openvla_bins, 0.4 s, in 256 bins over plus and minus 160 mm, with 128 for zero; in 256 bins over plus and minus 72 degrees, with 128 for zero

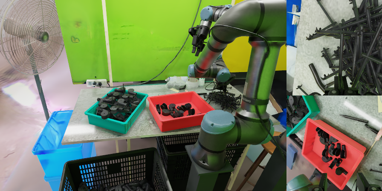R 345 -281 1135, -34 94 -2, 64 25 72, 48. L 567 -40 1193, 48 63 60, -78 62 -3, 5. Camera 644, 1 -87 -50

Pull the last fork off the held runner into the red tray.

128 128 128 128 128 128 139 128 127 129 128 128 128 6
